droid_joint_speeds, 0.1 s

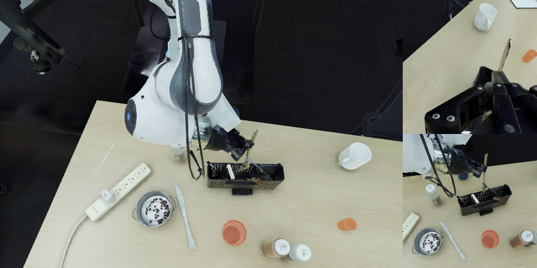R joints 12 14 -4 -117 59 109 31, 518 263 284, -20 78 -60, 87 42 25, 2. Camera 817 164 893, -46 -5 -89, -11 99 0

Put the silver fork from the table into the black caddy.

[0.01, 0.04, 0.01, -0.02, 0.09, 0.03, 0.15, 1.00]
